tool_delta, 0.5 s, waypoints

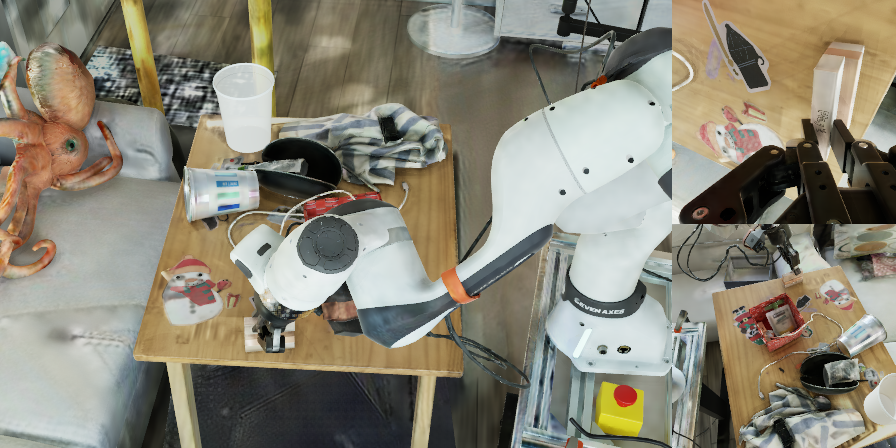R -111 1008 825, -30 88 38, 7 42 -91, 18. Camera 1066, 0 70 72, 100 0 0

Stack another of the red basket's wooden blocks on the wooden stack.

R498504500498500502482
